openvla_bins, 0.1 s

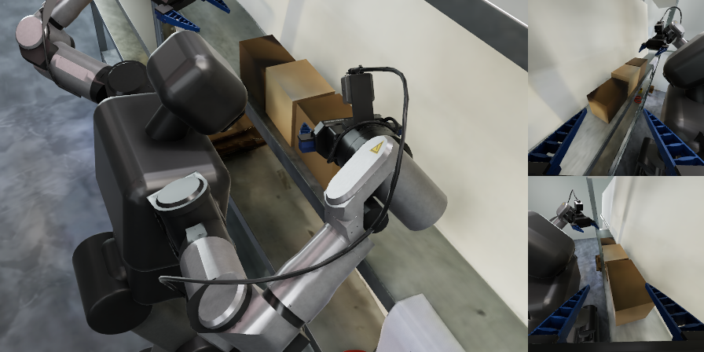R 121 -87 1018, -18 -36 92, 98 -14 14, 100. L -117 -342 1320, 79 56 -25, -57 54 -61, 100. Camera 1163, 0 -75 -66

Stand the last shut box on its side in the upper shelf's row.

121 135 120 131 138 137 255 128 128 128 128 128 128 255
